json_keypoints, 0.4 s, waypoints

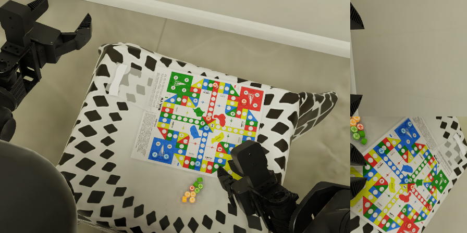R 350 -185 46, 44 45 -78, 72 -70 0, 18. L 578 218 184, 95 -14 -27, -15 -99 0, 94. Camera 95 -131 967, 35 9 -93, 25 -97 0
{"right": {"points": [297.5, -238.5, 138.9, 336.9, -171.4, 45.7, 363.9, -197.6, 45.8]}, "left": {"points": [464.1, 235.2, 216.2, 570.1, 161.7, 184.0, 586.7, 274.9, 183.6]}}

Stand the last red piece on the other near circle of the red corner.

{"right": {"points": [307.4, -143.4, 160.8, 305.9, -110.5, 43.8, 338.0, -131.5, 43.8]}}
